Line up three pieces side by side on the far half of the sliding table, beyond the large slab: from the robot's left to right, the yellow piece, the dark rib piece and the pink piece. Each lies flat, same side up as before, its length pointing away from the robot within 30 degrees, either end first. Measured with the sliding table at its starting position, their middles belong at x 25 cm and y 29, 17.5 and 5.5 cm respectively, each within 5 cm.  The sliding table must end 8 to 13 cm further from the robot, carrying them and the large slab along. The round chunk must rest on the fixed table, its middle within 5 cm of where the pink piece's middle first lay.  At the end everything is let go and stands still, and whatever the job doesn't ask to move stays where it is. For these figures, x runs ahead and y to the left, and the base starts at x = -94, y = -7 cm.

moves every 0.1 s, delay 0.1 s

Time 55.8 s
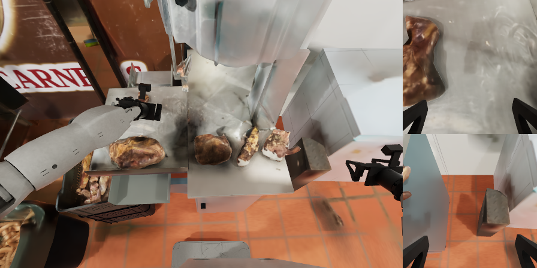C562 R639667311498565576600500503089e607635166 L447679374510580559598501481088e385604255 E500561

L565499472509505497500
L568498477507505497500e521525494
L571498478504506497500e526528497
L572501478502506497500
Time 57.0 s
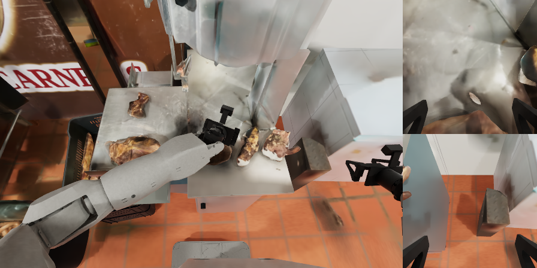C562 R639667311498565576600500503089e607635166 L526679351529573562591500458088e420629258 E500561

L571493490497505501500e559514508
L573491491498505501500e562512506
L574493489497505501500
L575497484496505501500
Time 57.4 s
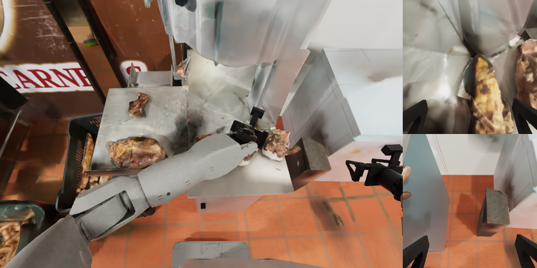C562 R639667311498565576600500503089e607635166 L551678347531576557588500453088e441634261 E500561

L575496484496505501500e564500507
L561492490497504501500e554497506
L548492493498503501500e543494506
L526493497
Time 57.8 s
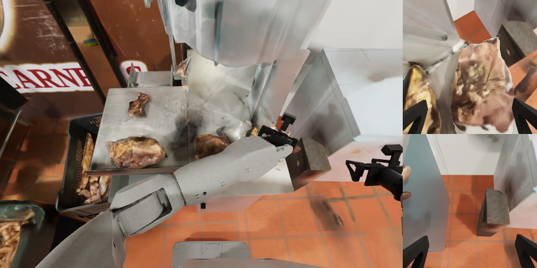C562 R639667311498565576600500503089e607635166 L577678340533580551585498447088e461635263 E500561

L506497501
L495500504
L495500504
L497499502
